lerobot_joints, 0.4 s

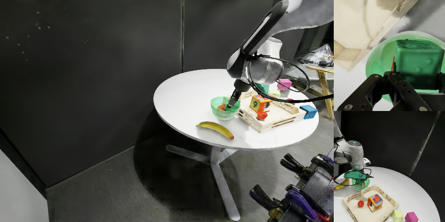R joints -1 30 -9 -125 40 171 -71, 604 -142 91, 32 -1 -95, -40 90 -15, 48. Camera 198 525 542, 69 -46 -56, -57 -82 -4
{"j1.pos": -1.1, "j2.pos": 30.1, "j3.pos": -8.6, "j4.pos": -125.0, "j5.pos": 40.3, "j6.pos": 170.7, "j7.pos": -71.2, "grip.pos": 54}

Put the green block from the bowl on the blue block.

{"j1.pos": 8.7, "j2.pos": 19.7, "j3.pos": -24.3, "j4.pos": -126.6, "j5.pos": 26.9, "j6.pos": 157.3, "j7.pos": -55.4, "grip.pos": 33}
